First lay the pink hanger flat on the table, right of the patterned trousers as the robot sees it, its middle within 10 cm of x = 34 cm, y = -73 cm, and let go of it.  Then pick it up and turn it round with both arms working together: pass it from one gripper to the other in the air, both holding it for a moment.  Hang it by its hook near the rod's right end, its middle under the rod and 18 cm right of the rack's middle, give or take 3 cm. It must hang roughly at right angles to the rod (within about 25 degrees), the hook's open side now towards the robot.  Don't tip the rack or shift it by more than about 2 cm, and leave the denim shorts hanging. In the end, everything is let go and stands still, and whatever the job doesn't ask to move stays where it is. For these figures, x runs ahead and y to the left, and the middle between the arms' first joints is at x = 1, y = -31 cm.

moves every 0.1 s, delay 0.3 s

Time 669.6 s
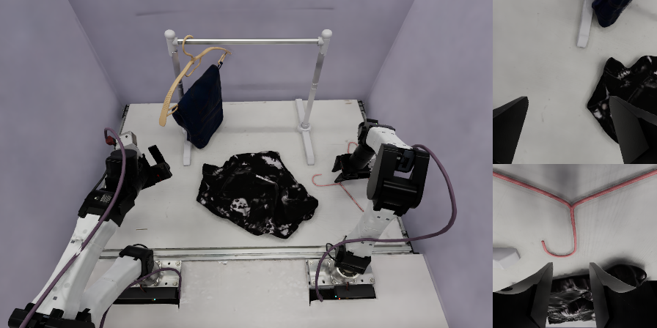C558 R585723372496600502508502400041 L428678356493557582595480522093

R505495500498500494500
R505495500498500494500
R505495500498500494500
R505495501498500494500
R505495500498500494500
R505495501498501495500
R505496500498501496500
R505496500498501496500
R505496500498501496500
R505497500498500496500
R505497501499500496500
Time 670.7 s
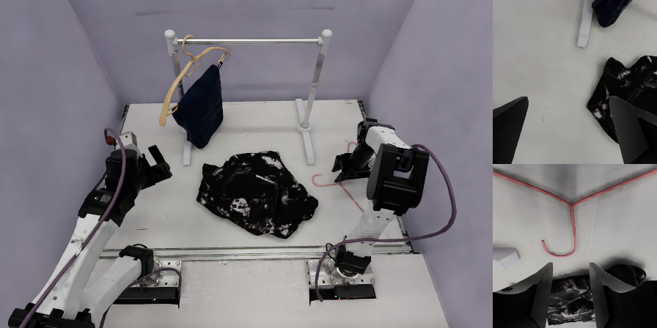C558 R585722372498600502508502400041 L428678356493557582595480522093

R505497501499500496500
R505497501499500496500
R505500501499500496500
R505503501499500496500
R505506501499500496500
R506509500499500496500
R506511500499500496500
R506512499498500496500
R506514497498500496500
R506513496497500496500
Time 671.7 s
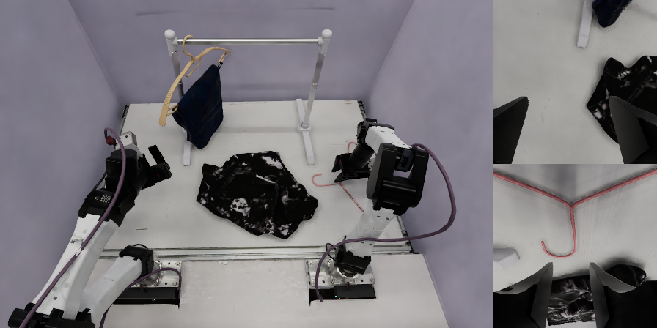C558 R585723372497600501508502400041 L428678356493557582595480522093

R506513496498500496500
R506513496498500496500
R506514496498500496500
R507515495498500496500
R507515496498500496500
